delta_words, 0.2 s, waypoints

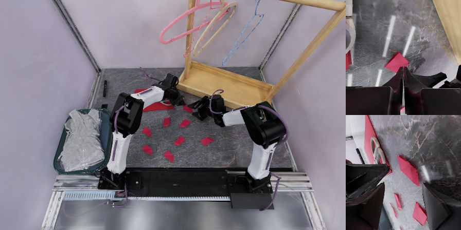R 95 822 504, -50 56 66, 45 82 -36, 58. L 42 815 546, 46 81 36, 76 -57 32, 0. Camera 857, -2 87 49, 100 3 0

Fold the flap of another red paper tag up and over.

R left 8 down 8 away 2 tipright 1 open 1 L left 2 down 7 away 1 tipaway 0
